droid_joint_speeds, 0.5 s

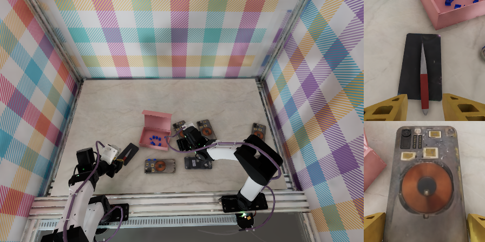R joints 41 98 41 8 14 16, 324 -77 38, 63 24 -74, 35 -94 0, 72. L joints 10 48 16 -22 29 34, 223 261 68, 58 -40 -71, -56 -83 1, 31. Camera -123 7 965, 51 -6 -86, -8 -100 2

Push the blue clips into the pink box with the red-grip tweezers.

[0.00, 0.08, -0.03, 0.12, 0.01, 0.00, 0.41, 0.00, 0.00, 0.00, 0.00, 0.00, 0.00, 0.66]
